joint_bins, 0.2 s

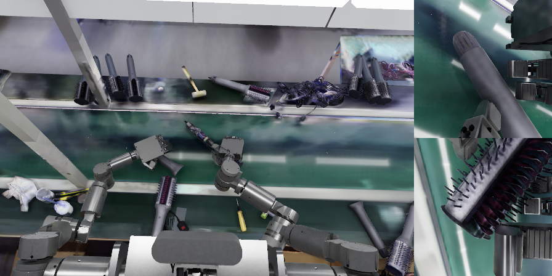R joints -68 117 -145 59 119 75 67, 533 -118 54, -18 5 -98, -72 67 17, 84, tips -59 -42 149, -87 -147 147, -51 -145 140, -6 -90 63. L joints -108 -75 -82 56 -108 -57 -53, 541 215 42, 9 10 -99, 84 -55 2, 29, tips -56 88 123, -63 131 123, -32 135 121, -11 105 33. Camera -14 -9 1227, 48 -1 -87, 3 -100 2

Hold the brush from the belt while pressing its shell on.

130 132 130 122 128 129 127 103 128 128 128 128 128 128 128 128 128 128 128 128 128 129 128 130 128 129 126 53 128 128 128 128 128 128 128 128 128 128 128 128
